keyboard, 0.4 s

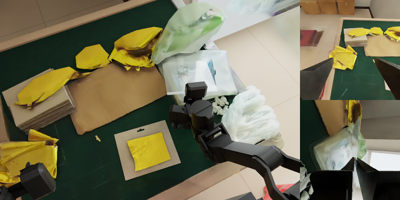R 120 681 390, -13 32 94, -1 -95 33, 0. L -306 494 82, -35 63 69, 89 0 46, 86. Camera 787, -1 88 47, 100 2 0

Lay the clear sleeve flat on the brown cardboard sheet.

R> d1 r15 s11 x1
